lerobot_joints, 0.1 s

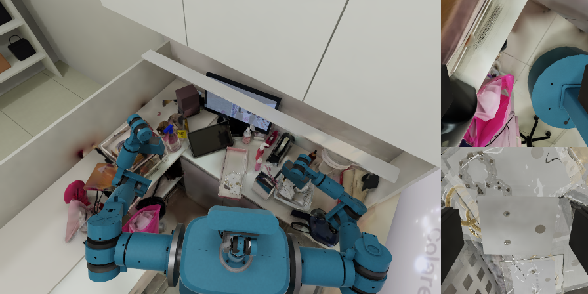R joints 146 -72 26 93 52 -104 -75, 471 -319 62, 7 -6 -100, -70 -72 -1, 61. L joints -132 -79 114 -114 -42 141 -46, 470 405 230, 4 -3 -100, -2 -100 3, 72. Camera -110 48 1288, 53 2 -85, 8 -100 2
{"right_j1.pos": 145.9, "right_j2.pos": -71.6, "right_j3.pos": 26.3, "right_j4.pos": 92.7, "right_j5.pos": 52.1, "right_j6.pos": -104.3, "right_j7.pos": -74.6, "right_grip.pos": 84, "left_j1.pos": -131.8, "left_j2.pos": -78.9, "left_j3.pos": 113.5, "left_j4.pos": -114.3, "left_j5.pos": -41.9, "left_j6.pos": 141.1, "left_j7.pos": -45.9, "left_grip.pos": 100}

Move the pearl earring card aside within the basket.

{"right_j1.pos": 145.6, "right_j2.pos": -71.5, "right_j3.pos": 26.2, "right_j4.pos": 92.5, "right_j5.pos": 51.9, "right_j6.pos": -103.9, "right_j7.pos": -74.7, "right_grip.pos": 82, "left_j1.pos": -131.8, "left_j2.pos": -78.9, "left_j3.pos": 113.5, "left_j4.pos": -114.3, "left_j5.pos": -41.9, "left_j6.pos": 141.1, "left_j7.pos": -45.9, "left_grip.pos": 100}
